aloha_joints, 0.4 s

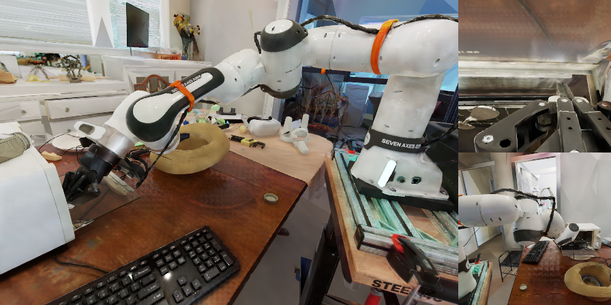R joints -17 90 57 -74 -27 162 -63, 724 384 63, 22 71 -67, -95 32 3, 0. Camera 264 665 421, 24 -88 -41, -95 -30 8
[-0.305, 1.576, 0.988, -1.287, -0.477, 2.828, -1.092, 0.00]

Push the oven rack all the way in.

[-0.283, 1.560, 0.970, -1.266, -0.461, 2.850, -1.093, 0.00]
